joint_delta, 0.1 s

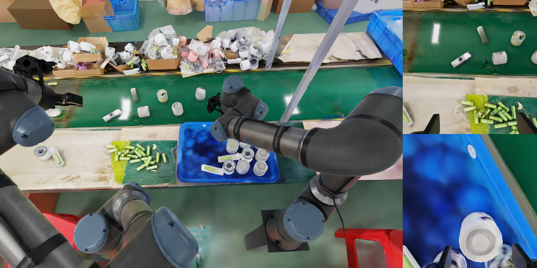R joints -51 -99 -118 -53 90 -20, 459 -152 85, 0 0 -100, 85 -53 0, 71. L joints -44 -52 -110 -86 70 41, 370 413 426, 48 1 -88, 2 -100 0, 87. Camera -98 -22 975, 51 -1 -86, -5 -100 -2

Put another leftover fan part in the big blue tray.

R497482528490500508501 L500500500500500500501
